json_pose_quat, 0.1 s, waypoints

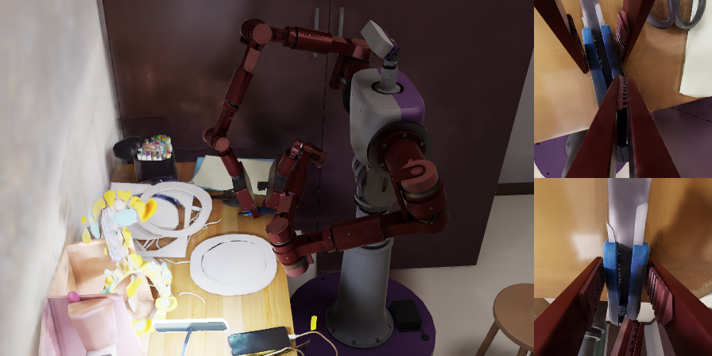R 366 -132 17, -35 -1 -94, 5 -100 -1, 31. L 328 -137 49, 28 -31 -91, -20 -94 26, 0. Camera 501 1496 1272, -9 -82 -56, -99 11 0
{"right": {"position": [0.366, -0.132, 0.017], "rotation": [0.000, 0.984, 0.024, -0.177], "gripper": 0.031}, "left": {"position": [0.328, -0.137, 0.049], "rotation": [0.145, 0.974, -0.081, 0.156], "gripper": 0.000}}

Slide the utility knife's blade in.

{"right": {"position": [0.366, -0.132, 0.018], "rotation": [0.000, 0.983, 0.028, -0.180], "gripper": 0.000}, "left": {"position": [0.327, -0.137, 0.046], "rotation": [0.139, 0.975, -0.081, 0.154]}}
